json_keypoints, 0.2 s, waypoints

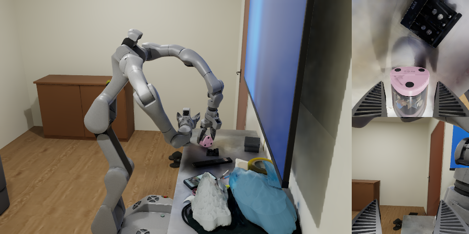R 340 -41 250, 0 100 0, 100 0 3, 119. L 447 58 38, -15 20 -97, -81 -59 0, 105. Base. Camera 453 -1831 887, -10 93 -34, 99 11 0
{"right": {"points": [340.5, -160.8, 249.9, 270.7, -40.9, 248.3, 409.6, -40.6, 252.4]}, "left": {"points": [465.1, 34.7, 153.9, 397.0, 21.6, 37.8, 497.9, 94.7, 37.2]}, "base": [0.0, 0.0, 0.000]}

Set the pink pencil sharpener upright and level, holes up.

{"right": {"points": [341.6, -160.7, 250.7, 270.3, -41.5, 248.9, 410.3, -40.0, 252.0]}, "left": {"points": [467.1, 33.6, 153.1, 397.1, 19.0, 36.9, 502.2, 95.2, 36.6]}, "base": [0.0, 0.0, -0.001]}
